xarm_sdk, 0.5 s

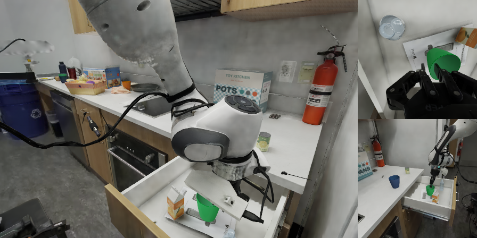R 540 -222 112, 17 14 -98, -2 99 13, 28. Camera 162 -385 537, 71 61 -37, 65 -76 0
arm.set_servo_cartesian([540.5, -222.3, 111.5, 172.1, 10.1, 179.9])
arm.set_gripper_position(275)

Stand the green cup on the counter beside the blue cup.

arm.set_servo_cartesian([540.7, -222.2, 111.6, 172.2, 10.1, 180.0])
arm.set_gripper_position(3)
